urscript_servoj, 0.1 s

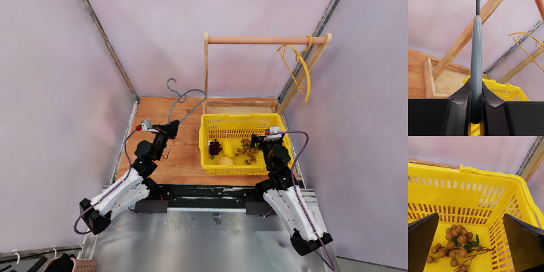R joints 21 23 34 -14 21 -8, 243 -278 277, 100 2 -6, 2 -99 16, 89. L joints -38 38 31 22 -20 -36, 266 148 340, 93 -29 23, -37 -67 65, 8. Camera -175 -4 956, 51 2 -86, 2 -100 -2
servoj([0.3742, 0.3962, 0.6010, -0.2520, 0.3622, -0.1454]) # right
rq_move(0) # right
servoj([-0.6565, 0.6597, 0.5375, 0.3920, -0.3447, -0.6322]) # left
rq_move(234) # left

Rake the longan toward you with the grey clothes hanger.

servoj([-0.7593, 0.8706, 0.6878, 0.5272, -0.3350, -0.3443]) # left
rq_move(255) # left
